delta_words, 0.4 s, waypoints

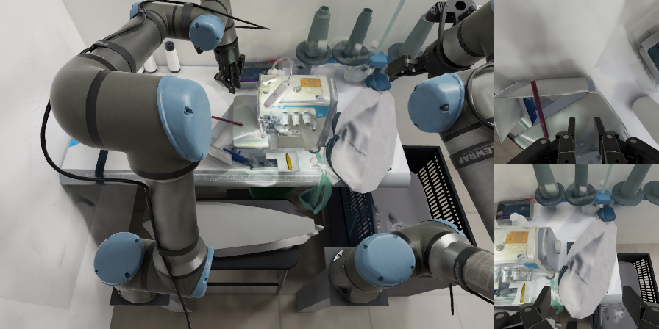R 399 515 539, 2 88 47, 100 -1 -2, 87. L -25 743 721, 16 98 -10, 55 0 84, 26. Camera 919, 2 87 50, 100 -2 0

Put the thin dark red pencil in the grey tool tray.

L left 40 down 13 near 75 tipaway 1 ccw 9 tipleft 1
